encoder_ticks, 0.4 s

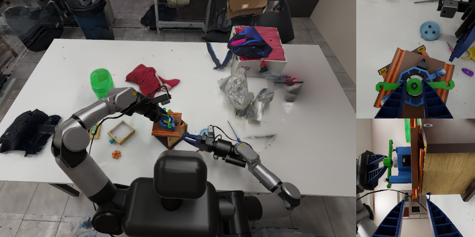R joints -19 -67 27 -116 22 -34 82, 359 -39 132, 29 96 0, 0 0 -100, 35. L joints 30 154 45 -92 -11 -49 -34, 438 62 210, 20 -58 -79, -95 -32 0, 24. Camera -130 -32 1051, 55 3 -83, 5 -100 0
1827,1290,2352,728,2301,1662,2980,35,2394,3799,2556,1001,1920,1486,1662,24

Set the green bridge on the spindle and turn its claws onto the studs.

1827,1290,2352,728,2301,1662,2980,35,2398,3798,2554,996,1918,1492,1665,0
